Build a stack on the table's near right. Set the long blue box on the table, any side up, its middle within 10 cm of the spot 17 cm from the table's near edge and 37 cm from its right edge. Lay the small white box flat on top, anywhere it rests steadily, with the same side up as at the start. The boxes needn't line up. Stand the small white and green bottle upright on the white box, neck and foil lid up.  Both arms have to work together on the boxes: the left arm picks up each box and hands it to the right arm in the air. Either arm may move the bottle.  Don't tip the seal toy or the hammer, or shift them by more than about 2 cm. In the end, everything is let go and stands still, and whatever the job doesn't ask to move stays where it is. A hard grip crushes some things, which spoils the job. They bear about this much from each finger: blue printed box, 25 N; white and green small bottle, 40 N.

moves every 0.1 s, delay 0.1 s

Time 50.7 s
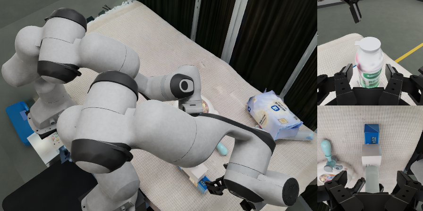C557 R550749344462582543424499435085e475631331 L533756362506553416400500493065e433653405

L500500500500500500520
L500500500500500500512
hold
hold
hold
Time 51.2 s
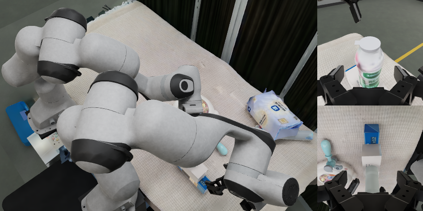C557 R550749344462582543424499435085e475631331 L533756362506553416400500493085e432653405

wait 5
L500495507
L499490514
L497479528
L495471535
L495466537
L495466534
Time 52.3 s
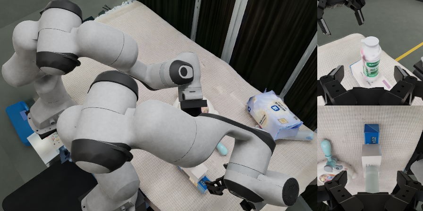C557 R550749344462582543424499435085e475631331 L533747374506553416400500493085e430649410

L496475524
L496482517
L497493506
L498498501
hold
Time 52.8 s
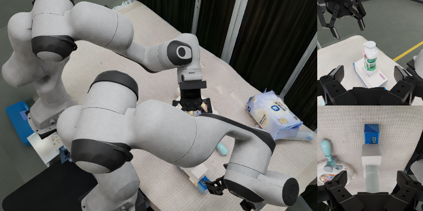C557 R550749344462582543424499435085e475631331 L532738383506553415400500493085e427643417

hold
hold
hold
hold
hold
